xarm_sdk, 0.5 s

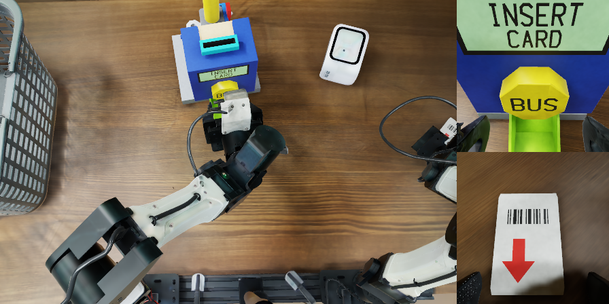R 311 -486 14, 50 -48 -72, -69 -72 0, 80. L 370 36 160, 93 14 -34, 15 -99 0, 68. Camera 44 41 903, 29 0 -96, -2 -100 0
right.set_servo_cartesian([311.4, -485.5, 13.5, 179.8, -43.7, -43.6])
right.set_gripper_position(652)
left.set_servo_cartesian([369.8, 36.0, 160.2, 179.4, -70.0, 9.3])
left.set_gripper_position(561)

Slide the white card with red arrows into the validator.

right.set_servo_cartesian([321.8, -489.2, 14.4, 180.9, -44.4, -43.4])
right.set_gripper_position(660)
left.set_servo_cartesian([369.7, 36.1, 160.0, 179.7, -69.9, 9.1])
left.set_gripper_position(570)
